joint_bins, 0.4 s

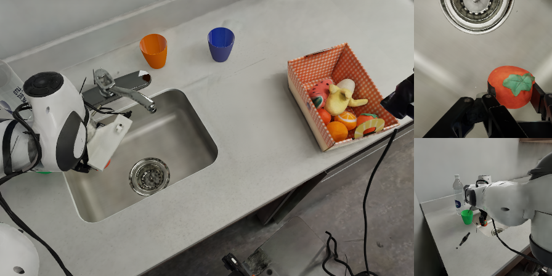R joints 58 84 -72 -98 87 107 -66, 640 17 -41, -1 2 -100, -45 89 2, 44. Camera 197 -2 769, 34 -28 -90, -63 -78 0

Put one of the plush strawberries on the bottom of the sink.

121 127 143 135 126 142 128 13
